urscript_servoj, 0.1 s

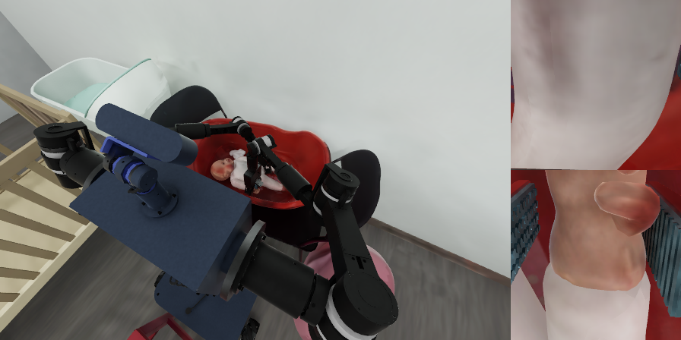R joints -24 109 -35 71 78 151, 380 6 47, -2 -2 -100, -100 7 1, 43. L joints 22 102 -22 92 -49 35, 565 -22 46, 23 -35 -91, 90 43 6, 71. Camera -56 -238 1024, 48 26 -84, 47 -88 0
servoj([-0.4183, 1.9092, -0.6035, 1.2311, 1.3565, 2.6289]) # right
rq_move(126) # right
servoj([0.3856, 1.7860, -0.3883, 1.5993, -0.8563, 0.6029]) # left
rq_move(42) # left

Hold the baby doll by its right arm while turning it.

servoj([-0.4182, 1.9093, -0.6035, 1.2308, 1.3565, 2.6193]) # right
rq_move(103) # right
servoj([0.3861, 1.7826, -0.3964, 1.6075, -0.8541, 0.6060]) # left
rq_move(22) # left
